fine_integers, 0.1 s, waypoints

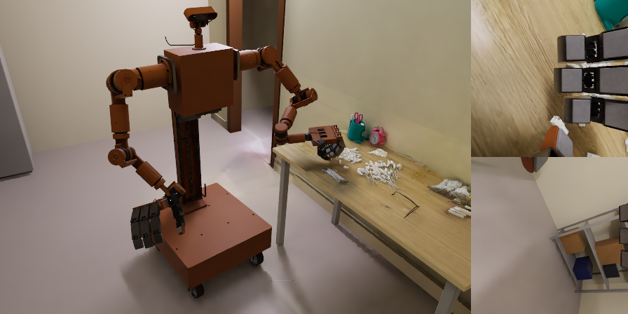R 505 -447 17, 58 15 -80, -16 98 7, 114, tips -129 -30 147, -226 -162 111, -205 -196 107, -176 -221 95. L 447 558 27, -8 5 -100, -25 97 7, 14, tips -133 70 119, -118 90 114, -86 108 115, -64 132 104. Base. Camera 1590 -905 987, -72 51 -47, 58 81 0
50524,-44676,1673,-1745,24967,1483,11400,-12885,-2970,14737,-22606,-16212,11138,-20524,-19584,10682,-17646,-22116,9478,44694,55848,2666,3889,-30379,-894,1378,-13289,6994,11868,-11842,8982,11423,-8634,10785,11532,-6351,13204,10412,0,0,0

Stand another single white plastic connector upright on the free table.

50515,-44669,1682,-1777,24900,1515,11400,-12892,-2985,14728,-22547,-16179,11193,-20410,-19515,10788,-17635,-22109,9494,44695,55813,3046,3865,-30534,-824,1259,-13253,6978,11896,-11897,9041,11465,-8606,10755,11521,-6292,13136,10388,0,2,-10
